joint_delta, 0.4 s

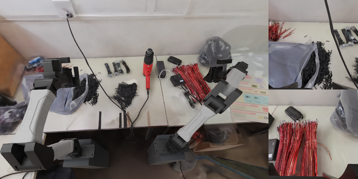R joints -48 133 115 -50 -45 -46, 408 -582 76, 70 28 -66, 20 -96 -19, 48. L joints 0 72 69 -42 0 -1, 331 270 216, 71 0 -70, 1 -100 1, 74. Camera -109 -43 877, 50 -3 -87, -6 -100 1

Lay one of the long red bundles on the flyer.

R513516468528516517501
